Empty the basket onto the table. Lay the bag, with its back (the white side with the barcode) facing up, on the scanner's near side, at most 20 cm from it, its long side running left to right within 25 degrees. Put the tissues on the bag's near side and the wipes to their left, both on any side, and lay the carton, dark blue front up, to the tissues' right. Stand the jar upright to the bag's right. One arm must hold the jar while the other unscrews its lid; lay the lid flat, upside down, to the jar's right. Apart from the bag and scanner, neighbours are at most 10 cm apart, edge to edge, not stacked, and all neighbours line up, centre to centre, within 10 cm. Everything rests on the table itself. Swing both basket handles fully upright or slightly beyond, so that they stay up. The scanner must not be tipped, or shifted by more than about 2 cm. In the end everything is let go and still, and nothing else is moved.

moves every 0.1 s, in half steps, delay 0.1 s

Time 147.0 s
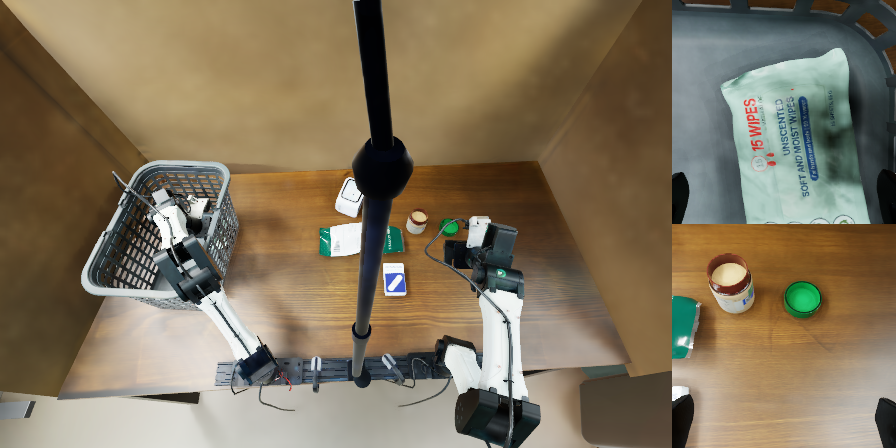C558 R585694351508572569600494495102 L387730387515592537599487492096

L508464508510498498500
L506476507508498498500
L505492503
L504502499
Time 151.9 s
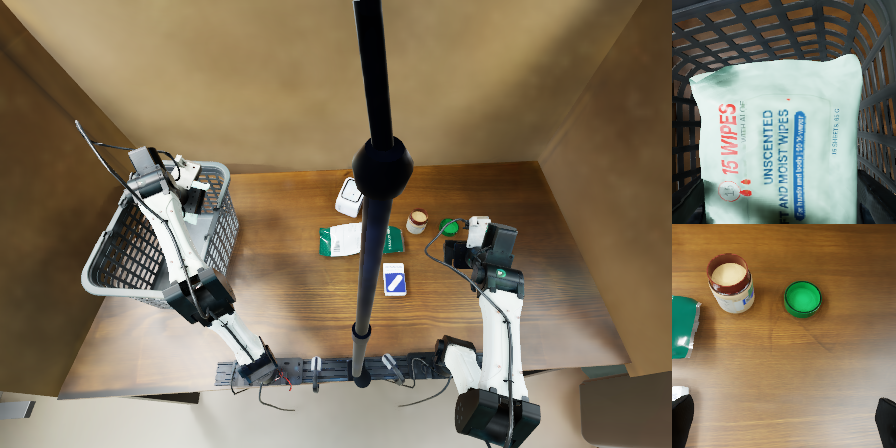C558 R585694351508572569600494495102 L394671380484582555594529484070

L614404459524496509500
L622470459512492491500
L620514461504488479500
L612546461498484472500
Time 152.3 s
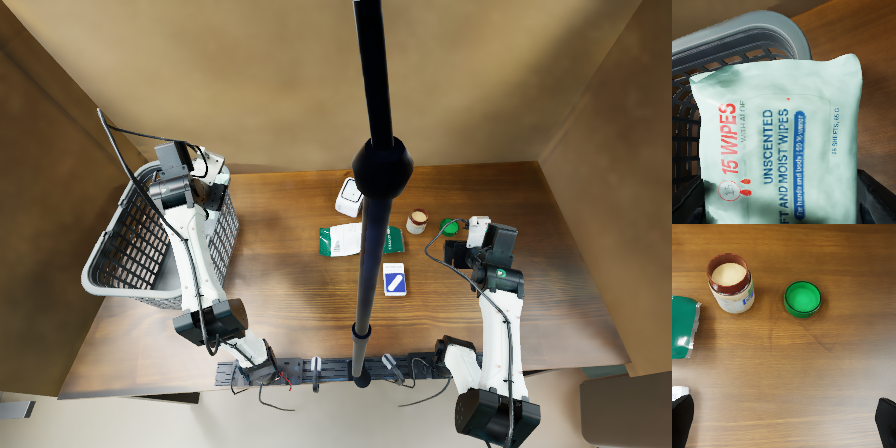C558 R585694351508572569600494495102 L414661375483576562592535483070

L607558464495480470500
L604562463495480470500
L602562461495480470500
L607570456494480471500
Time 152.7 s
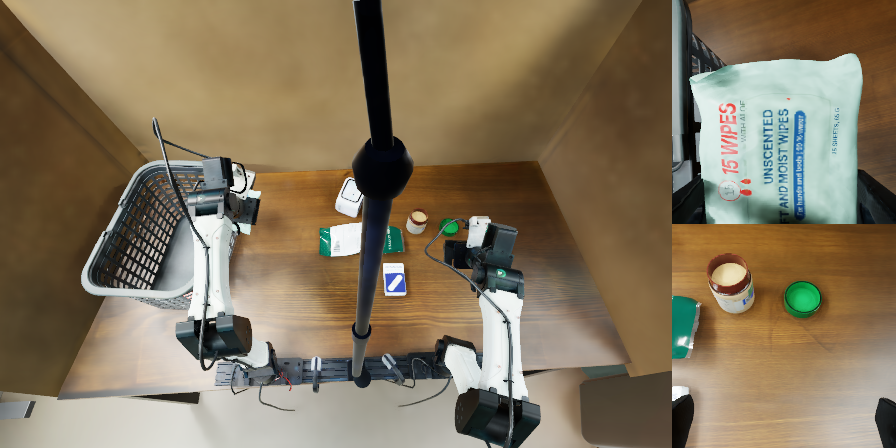C558 R585694351508572569600494495102 L433675371492584554597520484070

L612578451492480471500
L617588446489480470500
L617592444489478470500
L615596438489478470500
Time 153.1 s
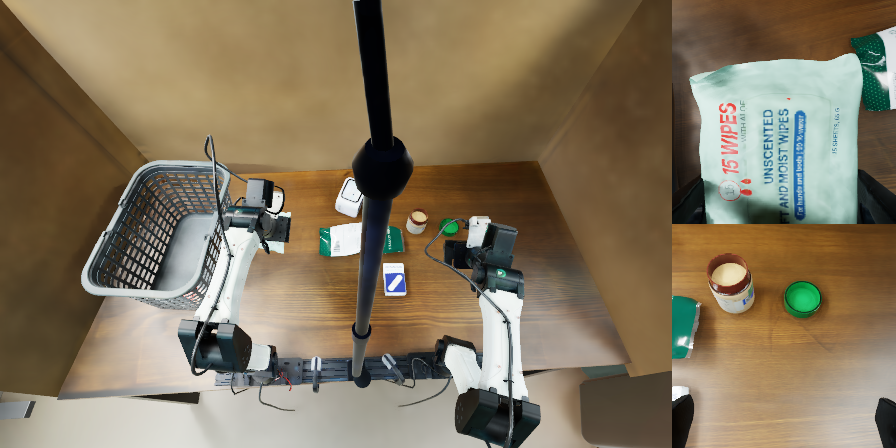C558 R585694351508572569600494495102 L453692363501590544599505486070

L615596436490478472500
L612600430490480472500
L609602429490480472500
L592610433490480474500
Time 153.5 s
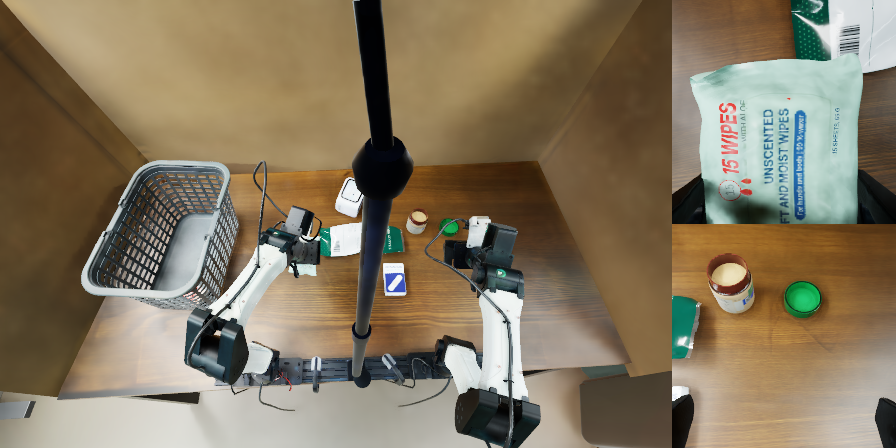C558 R585694351508572569600494495102 L474713353510593536599493490070

L580616437490482475500
L546610457490484484500
L518604471490488490500
L503576485495490495500
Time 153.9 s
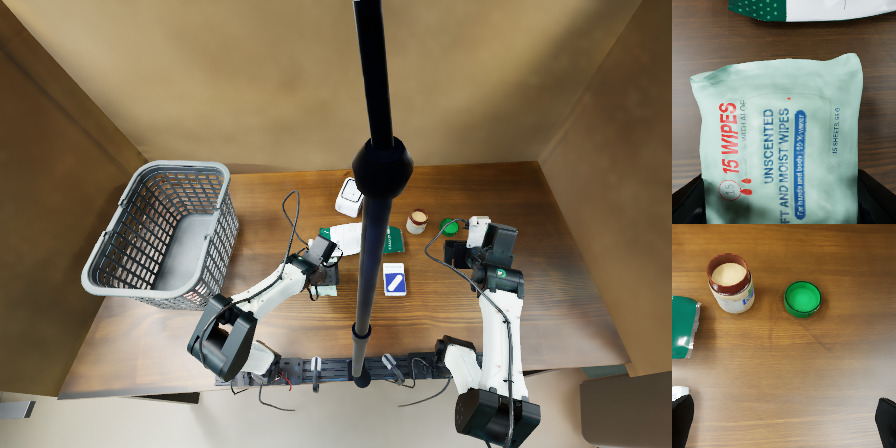C558 R585694351508572569600494495102 L485733345517593533599484496070

L501556487497494495500
L504528491499496496527
L505510493499498496527
L505500495501498496514
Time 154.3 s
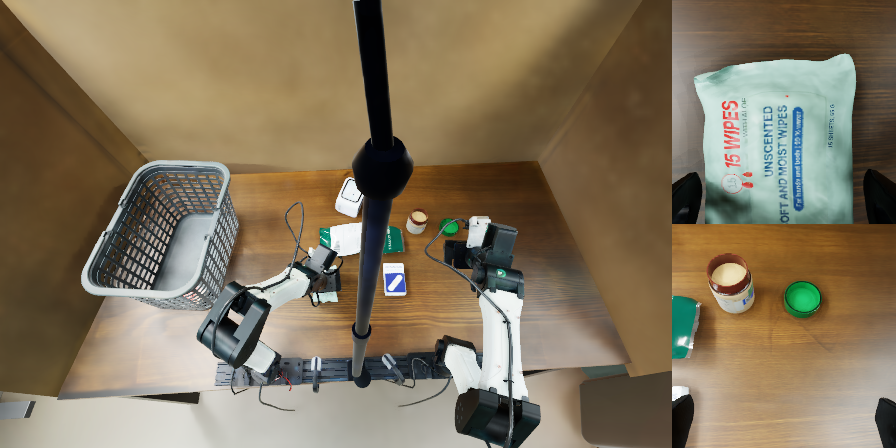C558 R585694351508572569600494495102 L485742344516593532599483499089

L505498495
L505500495
L505500493
L505498495
